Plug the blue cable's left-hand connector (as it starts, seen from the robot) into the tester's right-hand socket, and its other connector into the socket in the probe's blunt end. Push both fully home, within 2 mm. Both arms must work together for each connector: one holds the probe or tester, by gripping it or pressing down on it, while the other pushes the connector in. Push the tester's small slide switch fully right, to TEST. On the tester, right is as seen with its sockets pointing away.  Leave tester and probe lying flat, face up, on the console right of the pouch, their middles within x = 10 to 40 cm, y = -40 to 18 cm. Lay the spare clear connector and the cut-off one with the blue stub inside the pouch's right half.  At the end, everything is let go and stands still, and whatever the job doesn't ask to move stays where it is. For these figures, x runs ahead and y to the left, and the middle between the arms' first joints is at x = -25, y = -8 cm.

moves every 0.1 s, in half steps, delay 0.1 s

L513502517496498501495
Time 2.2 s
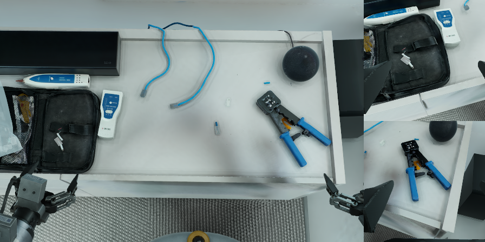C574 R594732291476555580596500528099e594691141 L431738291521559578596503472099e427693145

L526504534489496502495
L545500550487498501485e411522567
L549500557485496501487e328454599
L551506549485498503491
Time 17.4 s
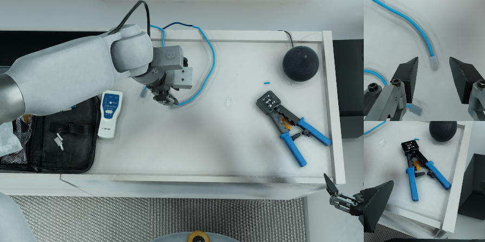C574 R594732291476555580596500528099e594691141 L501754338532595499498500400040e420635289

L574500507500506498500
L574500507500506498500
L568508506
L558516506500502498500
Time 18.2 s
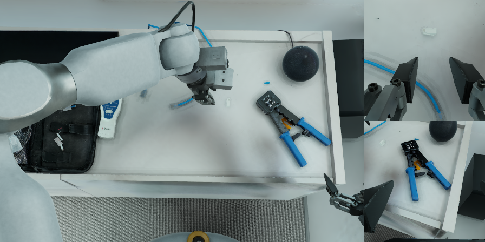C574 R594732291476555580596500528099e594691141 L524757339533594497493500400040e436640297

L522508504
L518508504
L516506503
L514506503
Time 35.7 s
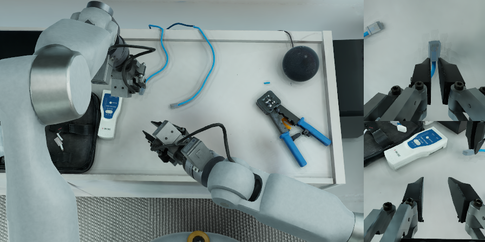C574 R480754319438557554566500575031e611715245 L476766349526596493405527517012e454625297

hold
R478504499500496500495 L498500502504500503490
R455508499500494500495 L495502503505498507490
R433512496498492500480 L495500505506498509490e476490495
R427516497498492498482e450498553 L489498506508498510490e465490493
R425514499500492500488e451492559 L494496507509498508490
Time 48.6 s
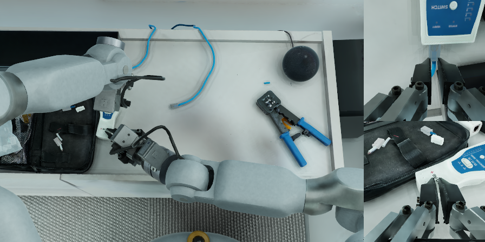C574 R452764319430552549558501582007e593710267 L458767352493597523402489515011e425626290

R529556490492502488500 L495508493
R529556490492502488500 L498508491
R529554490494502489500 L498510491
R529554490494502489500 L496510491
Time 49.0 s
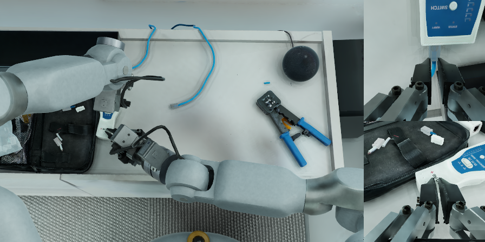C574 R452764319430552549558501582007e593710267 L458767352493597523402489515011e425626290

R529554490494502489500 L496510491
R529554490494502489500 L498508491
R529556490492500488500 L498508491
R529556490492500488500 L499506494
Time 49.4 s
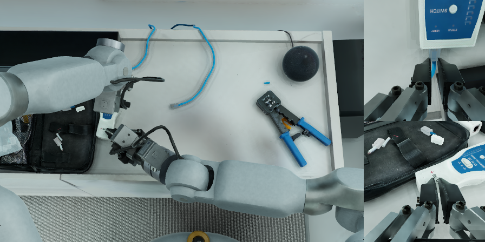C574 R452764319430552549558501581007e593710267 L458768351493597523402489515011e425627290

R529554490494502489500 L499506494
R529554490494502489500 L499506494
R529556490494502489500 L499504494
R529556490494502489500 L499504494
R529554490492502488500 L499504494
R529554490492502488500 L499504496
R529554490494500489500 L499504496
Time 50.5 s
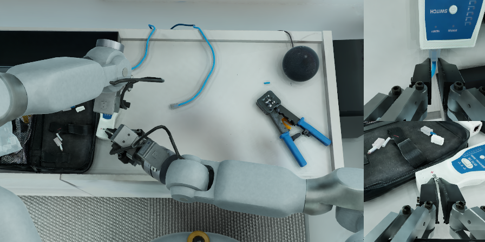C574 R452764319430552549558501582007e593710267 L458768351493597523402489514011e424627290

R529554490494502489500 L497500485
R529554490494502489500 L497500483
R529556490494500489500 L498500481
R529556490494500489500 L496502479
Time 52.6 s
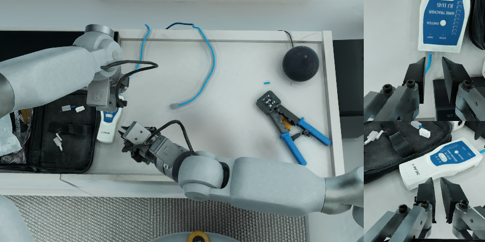C574 R463759318434558548558499581014e602706267 L457762345497600509400497507022e422622287

R547482499500500500512e547466501 L501480513495494495500
R533482497 L501480513496496497500e516484501
R524490493 L501482513498496498500e520482502
R520492494 L500486512
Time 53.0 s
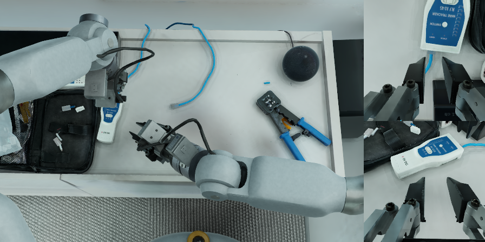C574 R472757318434558548559499581028e610701266 L458759344500600503400500503022e423621287

R517492495 L498492510
R513492495 L500494508
R509492496e513480507 L500494510
R507494495e510480510 L500494510e520486502
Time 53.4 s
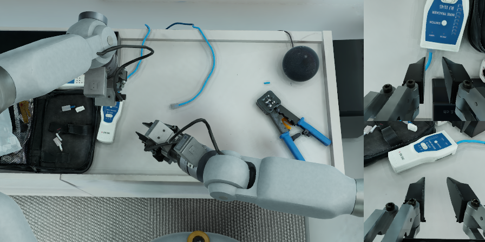C574 R475756318434558548559499581028e613699265 L457759345500600503400500503022e425620287

R511496498 L500494508e522484502
R511496496 L499496506
R507496495
R501496496
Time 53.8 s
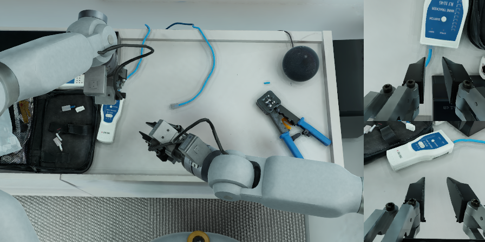C574 R478755318434558548559499581028e615696266 L457758346500600503400500503022e427619288

R499498496
R496498497
R496498497
R496498497
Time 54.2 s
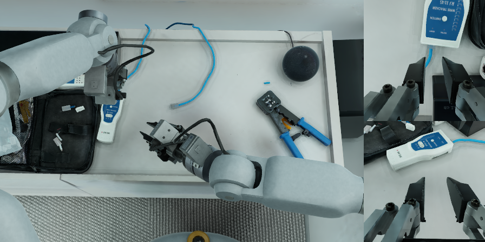C574 R478755318434558548559499581028e616696266 L458758346500600504400500503022e427619288

R497498495
R498498498
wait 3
L498498489500492500500
L494498480498484500500
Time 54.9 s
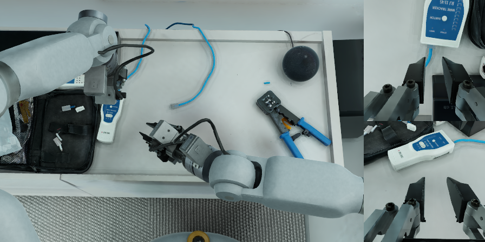C574 R478755318434558548558500581028e616696266 L458758346500600504400500502022e427618288

L489500463496474499491
L485502454498466500491
L485502446496464501489
L485502442494464501494
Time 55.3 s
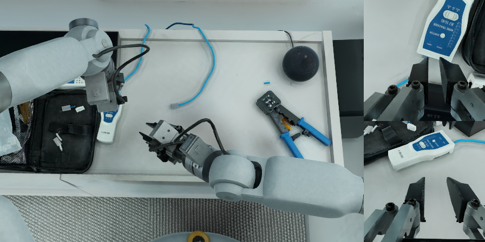C574 R478754318434558548558500581028e616696266 L456758339500600503402501480014e425616285

L487502446496464499494
L486504448496466499500
L492522462496478499494
L496538479498492500500e483530505
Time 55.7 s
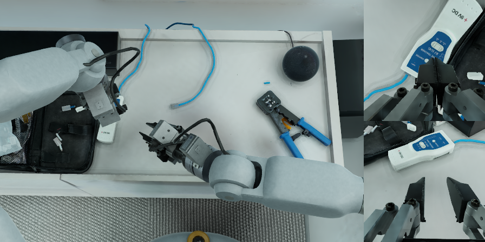C574 R478754318434557548558500581028e616696266 L453758330500600501410501457002e421614282

L499536487e486532507
L501526494
L504510503
L502506500
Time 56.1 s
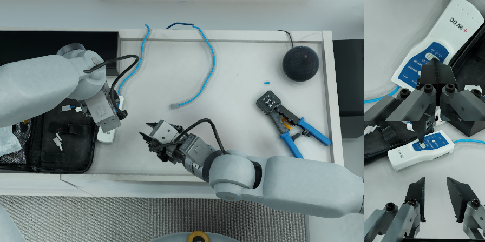C574 R478754318434557548558500581028e616696266 L453764329500600500411501455000e419618283

L507506495
L511506494
L514506493
L512506490
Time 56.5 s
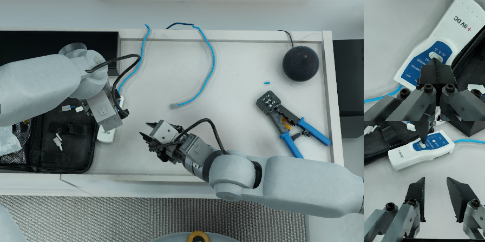C574 R478754318434557548558500581028e616696266 L454764329500600501411501455000e420618284

L510504490
L506502489
L502480490498500500514
L498458491498500502509
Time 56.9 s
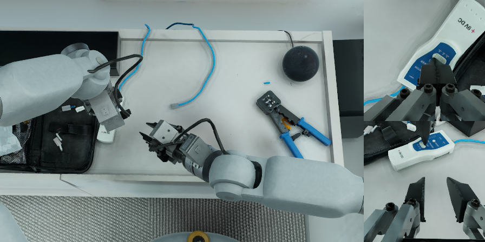C574 R478754318434557548558500581028e616696266 L455763329500600501411501454001e420617283

L492446498500500500522
L490448498500500500516e472478470
L491472496498500500512e475492481
L503490496
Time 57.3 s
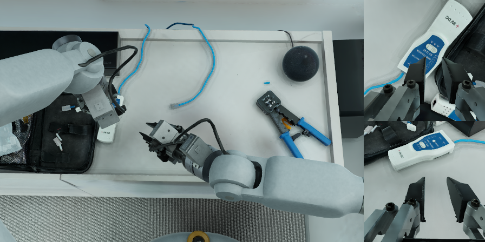C574 R478754318434557548558500581028e616696266 L453754329500600500411500454023e417612279

L502500498
hold
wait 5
R505502503498494500500 L491498504502492500500
R513502509498490498500 L482498509502484498500
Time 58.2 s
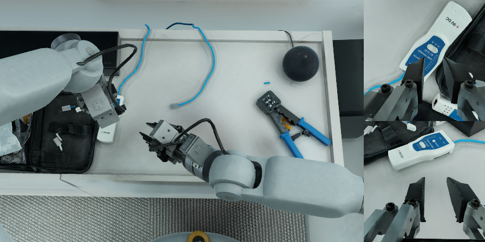C574 R478754317433558547557500582028e616695266 L453753329500600500411500453024e415612278

R528506522501484496500 L466496515505474495505
R534508523499476494500 L452496523507466495505
R544510534500474492500 L448494526509462496507
R543508538500472492500 L452494527509462496505
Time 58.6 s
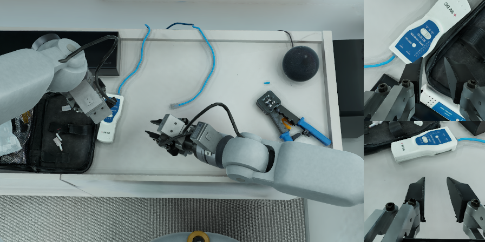C574 R482755319428560536544500590028e620688268 L446753332503600504422505437029e410614275

R546512536500472492500 L450494526507460493506e455518470
R547512538500474492500 L450494526507460493500e455522470
R546512536500474492500 L450494526507460495515
R545512538500472492500 L454494525507462495513
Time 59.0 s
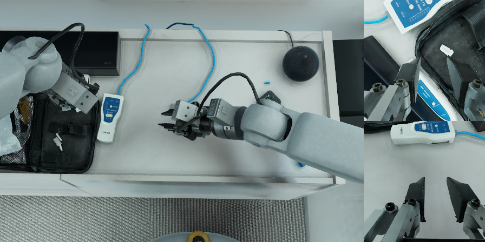C574 R490756324425563519524500597028e622679272 L436752337505599511443512419036e402616269

R543510538499472494500 L451494529509462496509
R543510539500472492500 L449494530509462494500
R541516537500472492500 L445498528509462494500e467526473
R535516540502472492500e463494531 L443502531511462496500e466530475
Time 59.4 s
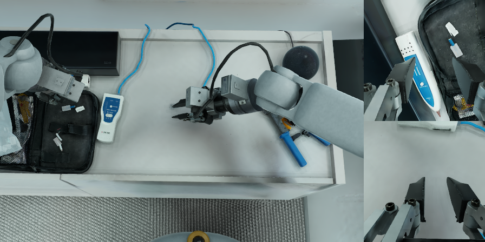C574 R497757329425567501502500600028e620673277 L427751342505598518467518407047e397619265

R525516530501486494500 L470504518507476497500
R513510525501492496500 L474508515504484499500
R507512514501488496500 L472510519506482499500
R506512520501488496500 L464512517506482499500
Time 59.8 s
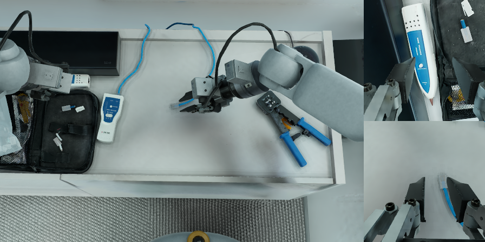C574 R501759334428569492489500599028e614672281 L419752346503597523484523404047e393623262

R509512516501490496500 L475510513506486499500
R507510514501494496500 L481506512504488499500
R504508509501496496500 L486506507502492498500
R503508507500496498500 L486504509504494499500
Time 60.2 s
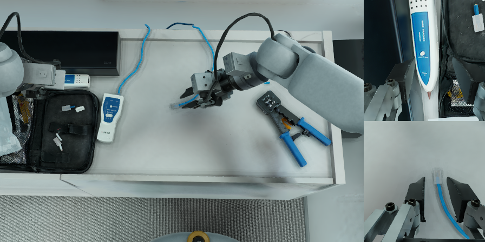C574 R502761336430571488483501599028e610672284 L415754348502596526493526404047e391625261

R503508505500496498500 L486504507504494501500
R503508505500496498500 L489504506502494500500
R501506504 L491504506502494500500
R503506507500496498500 L488504508502494500500
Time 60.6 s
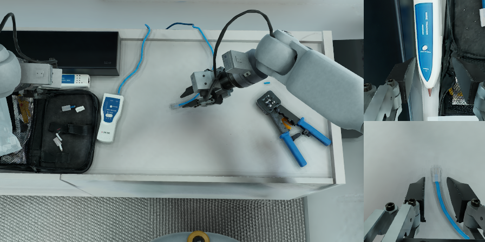C574 R502761337431571486481501598028e608672285 L412755349500596528497528404047e391626261

R503506505 L491504506502494498500
R501504504 L493502505e493510494
hold
hold
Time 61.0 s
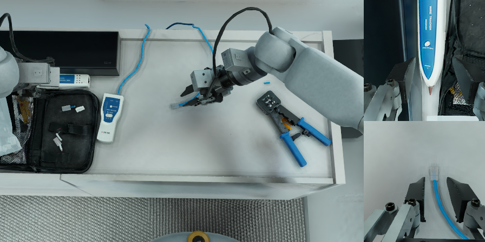C574 R503762338432572485480501598028e607672286 L411756350500596529500529404047e390628261

hold
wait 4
R492514498 L499516504
R486530497502498500500 L499532506
R485538495 L500534508
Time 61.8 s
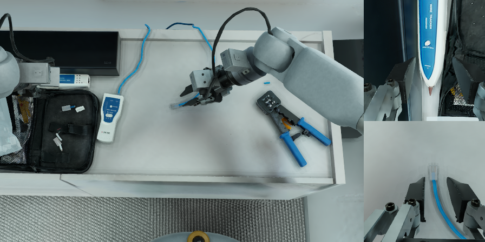C574 R502763338432572485479500598028e606673286 L410758350500596529500529404047e390629261

R487538495 L502528511
R490528498 L503524513
R492522498 L502524509
R496514499 L502524509
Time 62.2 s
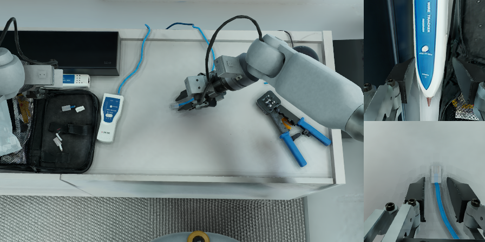C574 R499770337432572485478500598028e603676287 L410764352500596529500529404047e392632265

R498506500 L502522511
L503512507
L501504504
R500502500500500500472 L502502500500500500460
